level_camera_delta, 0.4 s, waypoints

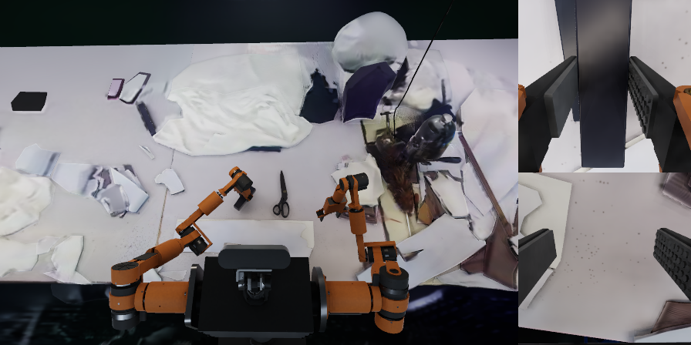R 296 1338 560, 0 100 0, 98 0 21, 71. L -107 1406 706, 7 99 13, 81 2 -59, 34. Camera 1472, -2 85 52, 100 2 0

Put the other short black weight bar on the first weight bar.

R500500500500500500502 L488493527501490498466
